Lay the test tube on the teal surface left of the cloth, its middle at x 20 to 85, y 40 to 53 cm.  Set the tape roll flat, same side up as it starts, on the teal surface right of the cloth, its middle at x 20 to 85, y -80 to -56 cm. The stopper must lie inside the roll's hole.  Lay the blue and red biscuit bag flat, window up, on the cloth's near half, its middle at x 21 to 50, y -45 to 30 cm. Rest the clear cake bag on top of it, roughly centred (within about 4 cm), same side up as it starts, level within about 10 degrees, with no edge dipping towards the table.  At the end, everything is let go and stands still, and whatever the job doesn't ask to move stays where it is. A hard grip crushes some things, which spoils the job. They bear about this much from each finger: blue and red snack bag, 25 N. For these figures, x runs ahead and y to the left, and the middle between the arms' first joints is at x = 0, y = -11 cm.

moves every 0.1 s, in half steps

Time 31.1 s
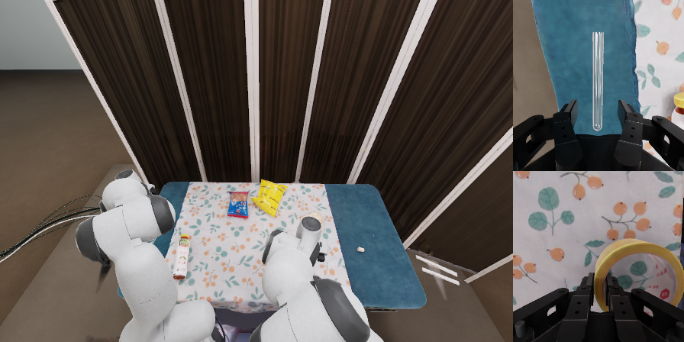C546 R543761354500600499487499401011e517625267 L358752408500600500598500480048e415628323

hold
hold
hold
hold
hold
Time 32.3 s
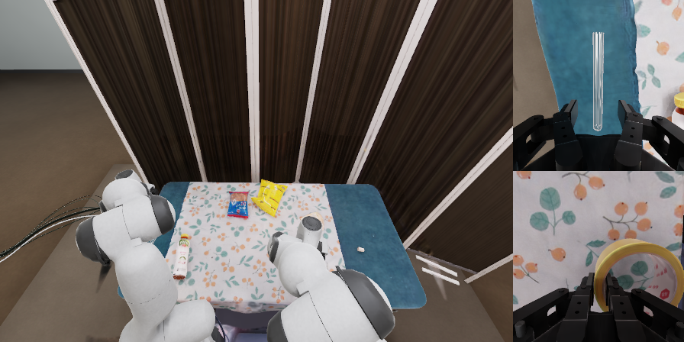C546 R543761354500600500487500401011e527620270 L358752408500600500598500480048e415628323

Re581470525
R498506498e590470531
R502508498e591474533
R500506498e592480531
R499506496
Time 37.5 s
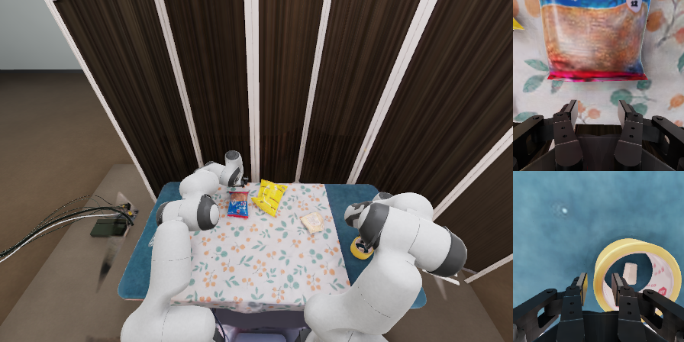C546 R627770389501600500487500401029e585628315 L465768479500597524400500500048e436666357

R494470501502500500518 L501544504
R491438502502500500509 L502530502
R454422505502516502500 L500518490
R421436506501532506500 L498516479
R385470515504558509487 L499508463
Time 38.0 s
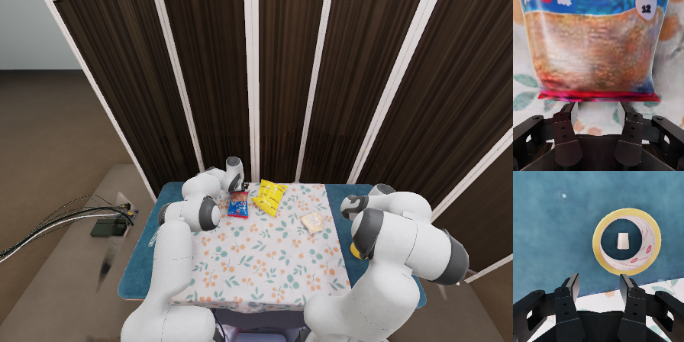C546 R616756391498600502469501405045e576622307 L465777476500597524400500501048e436669357

R378484517508580510488 L499500457496500499500
R372496518509584508482 L498496440490500500500
R365502519509584508490 L499498426484500501500
R382512516507572508486 L501500416484500499500
R405518515507560508494 L501498418486498497500
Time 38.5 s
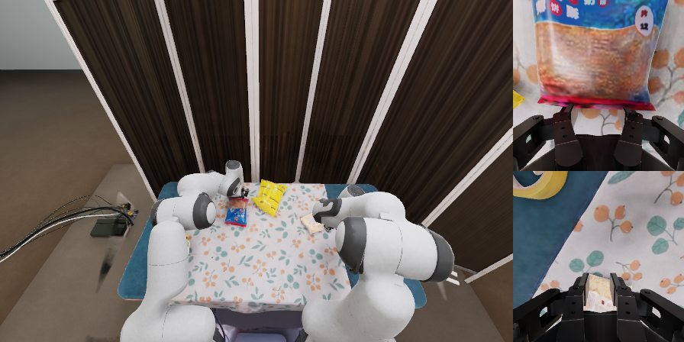C546 R583756395494599511413501450022e566619304 L465777459499599514400499501048e434658353

R443532509503534505495 L498500420490498498500
R461540508502508500500 L498500420492500498500
R485528505 L503500419494500499500
R499508506 L501498418494500499500
R504494503 L500498420494500499500
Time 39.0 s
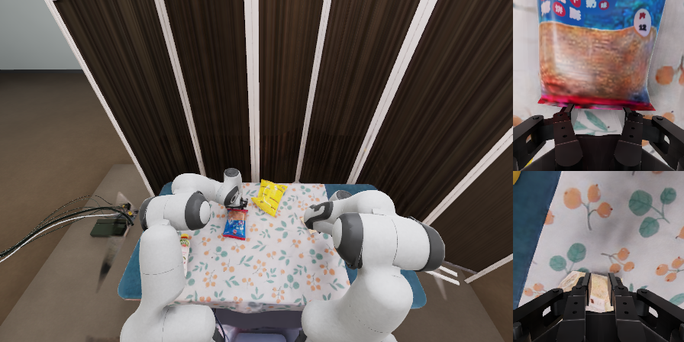C546 R576762396494599513409500459020e566620309 L464777439499600507400499500048e432646346

L500498420492500498500
L500500420492500498500
L500500420494500499500
L502498433496500499500
L502498443496500499500
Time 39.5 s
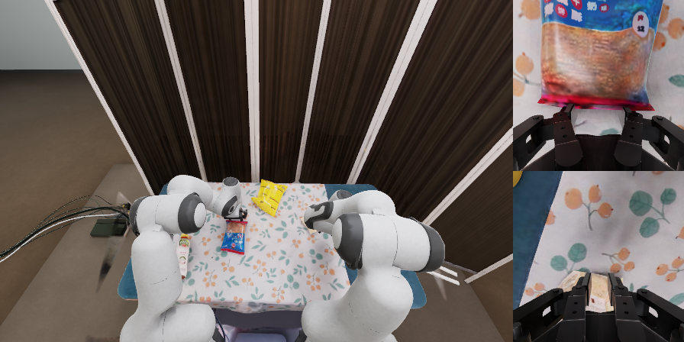C546 R576762396494599513409500458020e566620308 L464777420499600501400499501048e432638339

L502498472
L500500490
hold
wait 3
L501496513
L501492523
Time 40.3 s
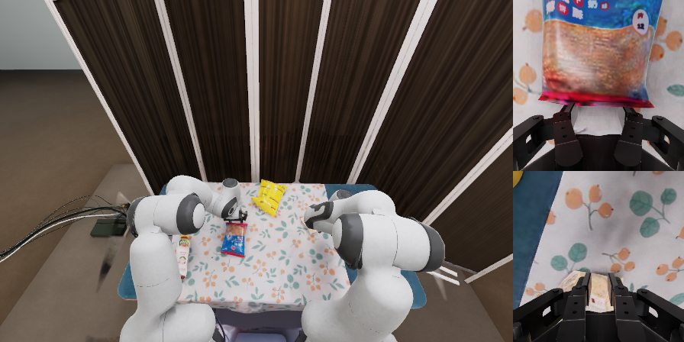C546 R576762396494599513409500458020e566620308 L464777419500600501400500501048e432636337

L502464519
L505440505
L531414500
L556410504
L602436511493490492492
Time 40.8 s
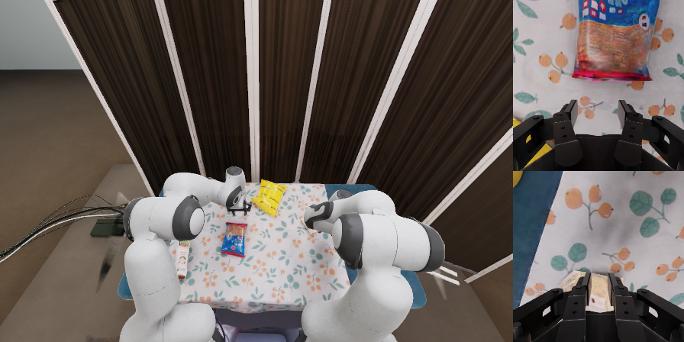C546 R576762396494599513409500458020e566620308 L471761421500600501400500501048e433631331

L621460517487478485492
L634486522487478483486
L634494524489480485493
L639498521490482488488
L638498523490482488493
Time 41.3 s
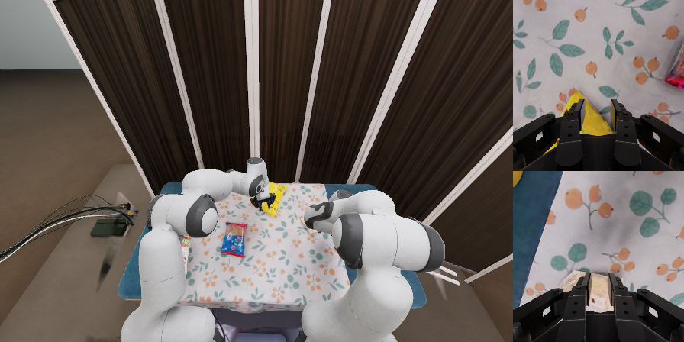C546 R576762396494599513409500458020e566620308 L509755426516598493403514480028e443641340

L636502526490482488487
L636502524490484488493
L638502525490482488486
L638504523489480485492
L624512522490482488488
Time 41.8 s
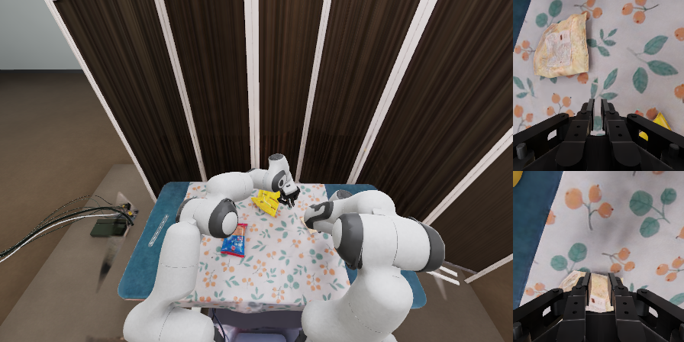C546 R576762396494599513409500458020e566620308 L545756431530595488410523462009e456658349

L610520521492484490495
L574526515497492495495
L547530510
L513520507
L503506505
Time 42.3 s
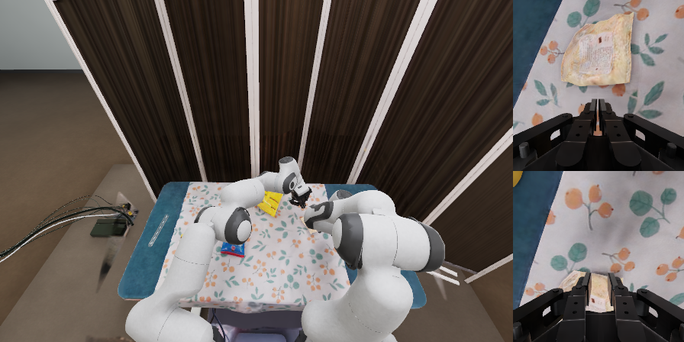C546 R576762396494599513409500458020e566620308 L559762434534593487414526457004e465673352

L498496502
hold
hold
hold
hold
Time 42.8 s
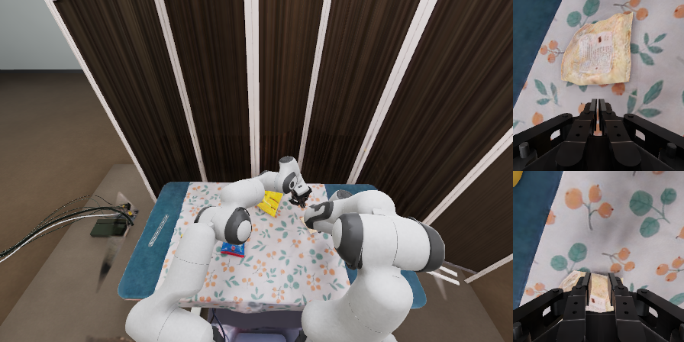C546 R576762396494599513409500458020e566621309 L559762434534593487413526457004e466673352

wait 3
R498522502 L502522498
R497544504 L503544496
R497556505500502500500 L507558497500502500496
R499550506 L506552499500504498514
R499528504 L504530503
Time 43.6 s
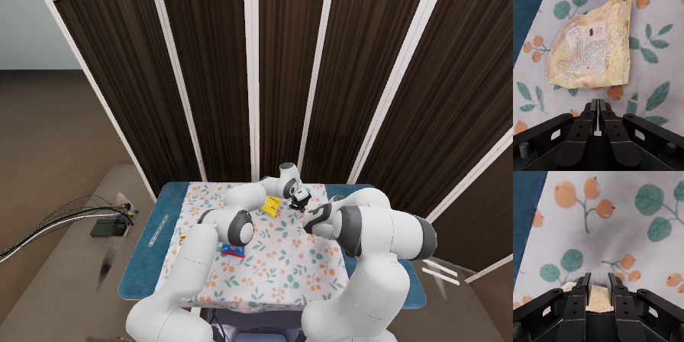C546 R576772397494599513409500459020e569625317 L560772433533593486413525458007e467678352

R499518504 L502518502
R502514502 L502514502500500500492
R502516502 L502516502500500500486
R496510509 L506512493500500500489
R492502519 L510504484
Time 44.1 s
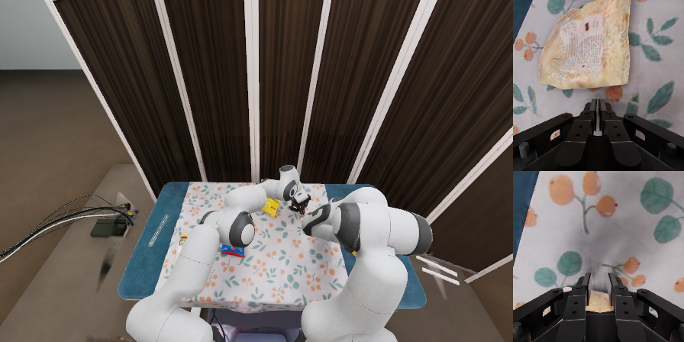C546 R575776398495599513409500459020e570627321 L560776432533593486413525458004e468680352

R489496522 L513498478
R492500519 L508498479
R497500514 L505500485
R495500513 L503502486
R496478509 L504480489
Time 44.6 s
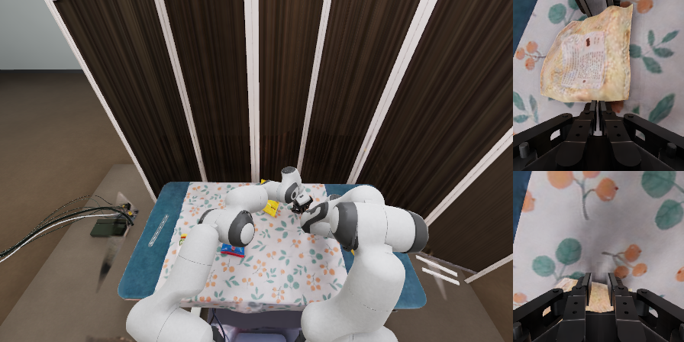C546 R574776401495599512409500459020e569627321 L562775430533594487413525458004e468676352

R496456509 L504458489
R496440507 L504446489
R495442505 L503452486
R495470505 L505480487
R497490505 L505498487
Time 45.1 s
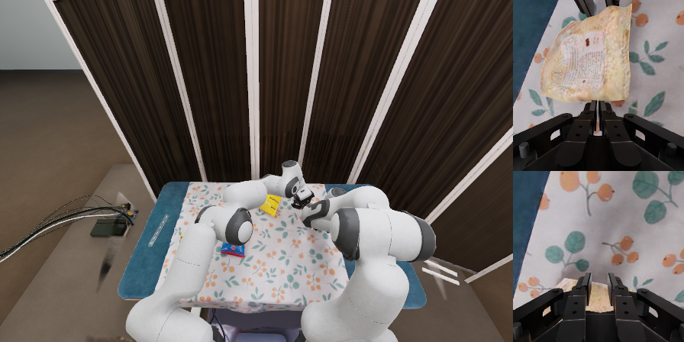C546 R574766402495599512409500459020e566623315 L561765430533594488413525458004e467671350

R497500505 L505504487
R496498507 L506502489
R496496509 L506500491
R496496507 L506500491
R496496507 L506500491
R498496508 L506500489
R496496507 L506500489
R496496507 L506500491
R496496507 L506500491
R496496507 L506500491
R496496507 L506502491
R483480505 L491484486
R469462502 L477468483
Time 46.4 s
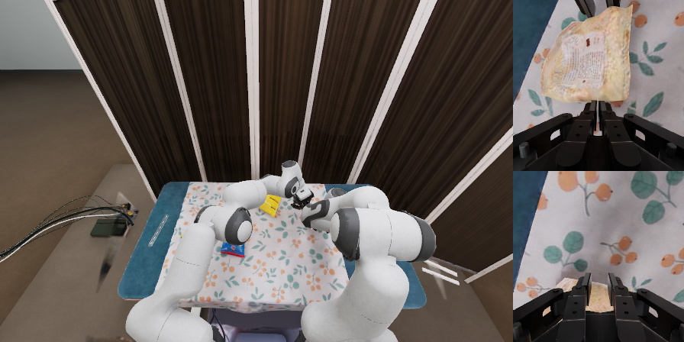C546 R572765401495599512409500459020e566623314 L560764429533594488413525458004e465668350

R440460494502496500500 L444466474498496500496
R425474486502490500500 L421482465496490499514
R412494482502488500500 L403500457496486499500
R410496483502486500500 L399502456498486500500
R404494482502486500500 L400496459500488500492
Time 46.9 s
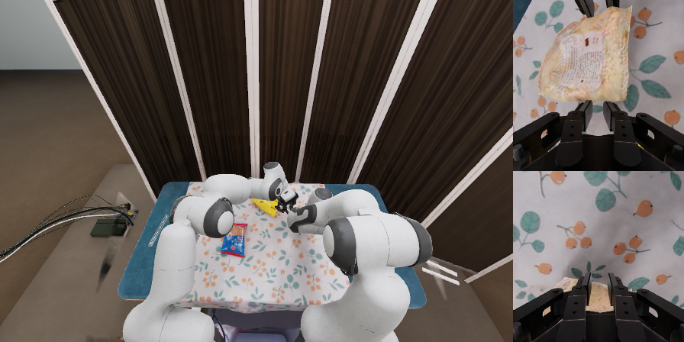C546 R552761397493599511414500449020e559620308 L536760423533594490417523449016e451649345

R404494480502488500500 L402498459500488500486
R404496482502488500500 L402500461498488498489
R406496482502488500500 L402500461498488498500
R406496482502488500500 L402498461498488500500
R406496482502488498500 L402498459498488500500
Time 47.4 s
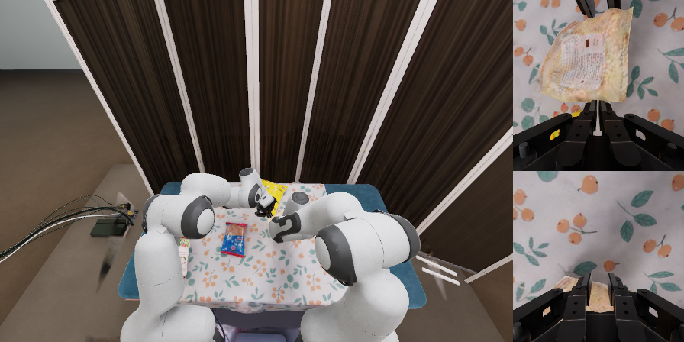C546 R527761391492599511420500439020e553619306 L509760415533594493424522439004e439636336

R406496482502488498500 L404498462500488500500
R405496484502488500500 L402500461500488498496
R405498484502488502500 L402500461500488500514
R405500486500486500500 L401500463498488500500
R403498486500486500500 L405498466498488500500
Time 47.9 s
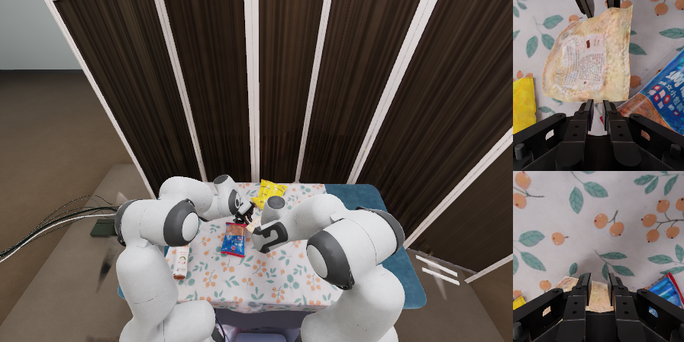C546 R505760386491599510428500431020e549620307 L484760408533594496431521431013e432627326

R403498486500488500500 L405498466498488498491
R407500487502488500500 L406500462500488500486
R409502485502488500500 L406502462500486500489
R422506490500488500500 L423504468500488500500
R436506495500488500500 L434508472498488500500
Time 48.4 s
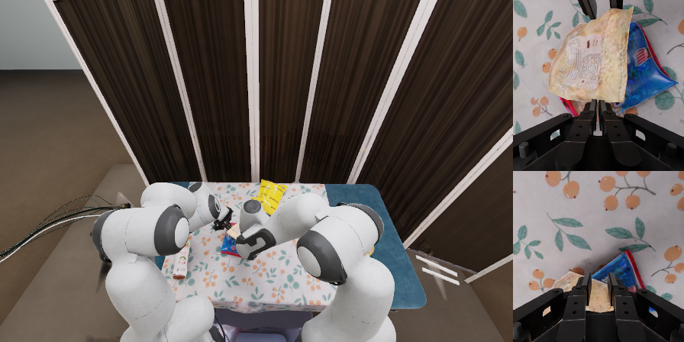C546 R480761381489599509438500422020e542623312 L456760400533595501442521422004e428622316

R451512498500494500500 L455516480498494500500
R458518497 L462522484
R473524501 L482526490
R487524505 L495530495
R508514502 L499518504
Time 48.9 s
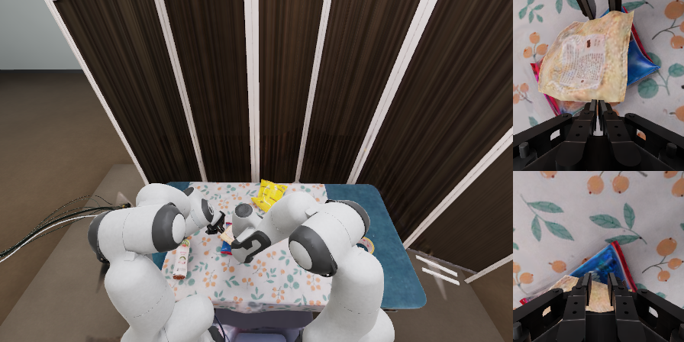C546 R473767379490599508439500421020e539626316 L449765398533594501443520420004e425623317

R513502495 L490508510
R522492484 L480498516
R531492478 L473496521
R522494484 L483496515
R509498494 L492500507
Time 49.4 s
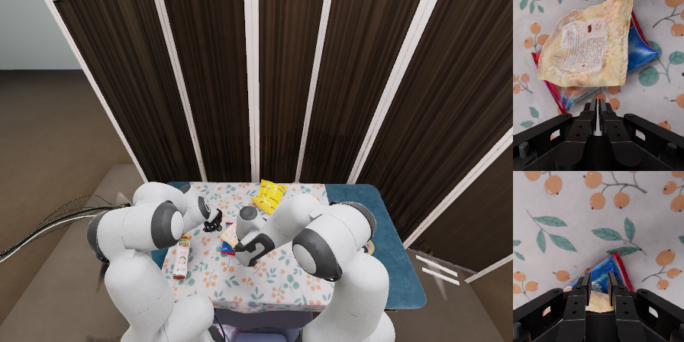C546 R477766377489599509439501421020e541624314 L445765401533594500443520420004e423624319

hold
hold
R502502498
hold
hold
hold
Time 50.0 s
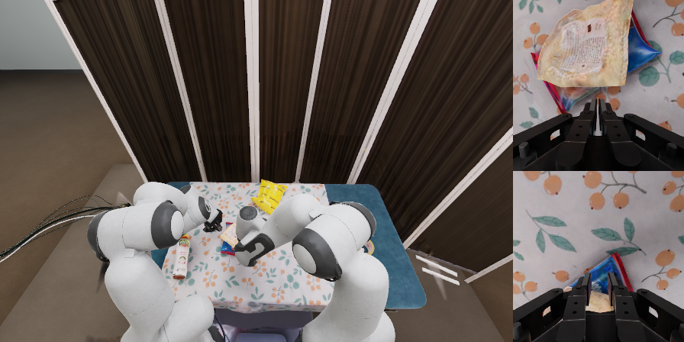C546 R477766377489599509439500421020e541623312 L445765401533594500443520421004e423623318

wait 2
R512470490 L488468510
R524438481 L478438518
R539402471500500498540 L466402524500500500540
R540394465500500498540 L465394523498500500540
R530416472500500500540 L472416519498500500540
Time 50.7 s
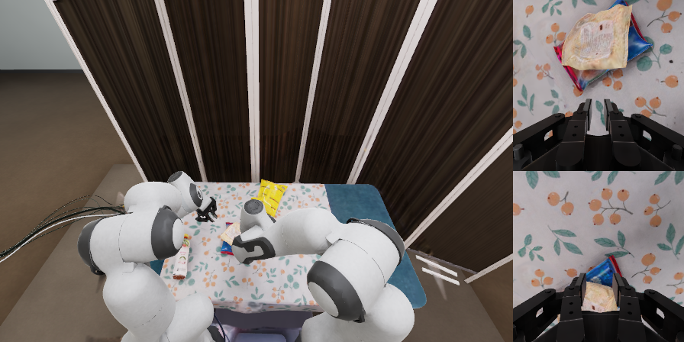C546 R484747371490599509439501421035e545616293 L438746407533594501443521421020e426619310

R525438479500500502540 L476438516498500500540
R512474490500500502540 L491476504500500500540
R505492497500498500537 L500492500500500500540
R500502500500500500529 L503502496500500500540
R500502502500500500521 L502500498500500500533
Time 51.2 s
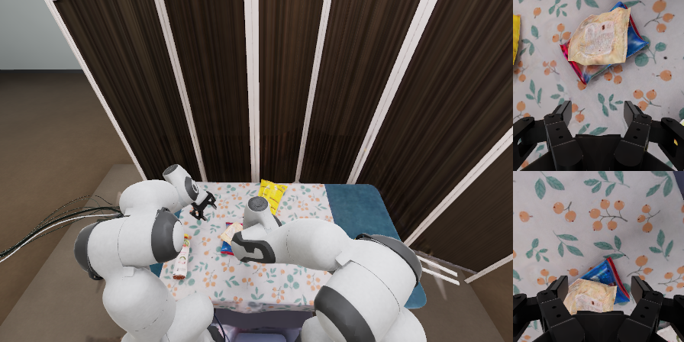C546 R486742369489599509440500420076e546615283 L436741408533594501443521421066e427618308

R500500502500500500513 L502500498500500500524
L502500498500500500515
L502498498500500500506
hold
hold
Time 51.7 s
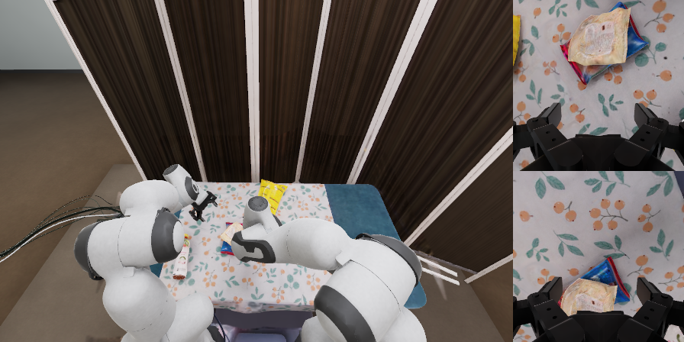C546 R486742370489599509440500420085e546615283 L436741408533594501442521421085e427618307

hold
hold
hold
hold
hold
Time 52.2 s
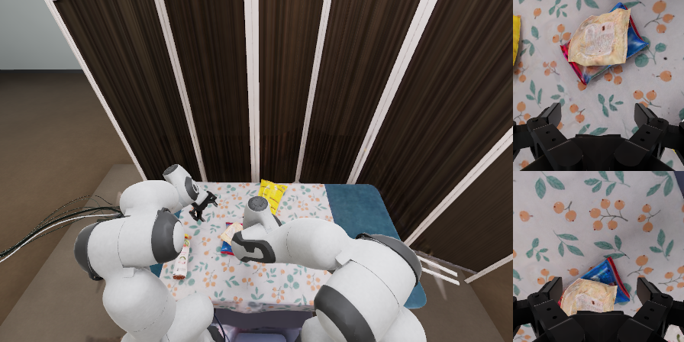C546 R486742370489599509440500420085e546615283 L436741408533594501443521421085e427618307

hold
hold
hold
hold
hold
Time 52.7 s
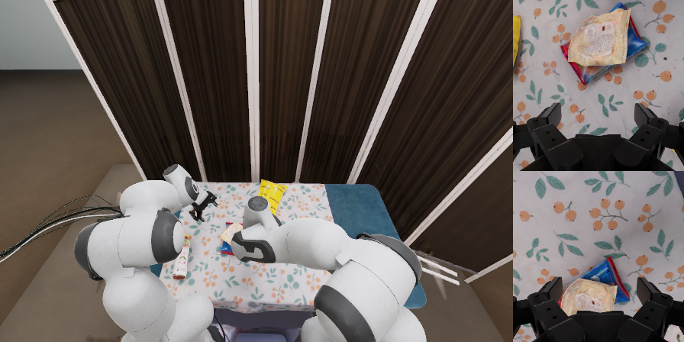C546 R486742370489599509440500420085e546615283 L436741408533594501443521421085e427618307

done
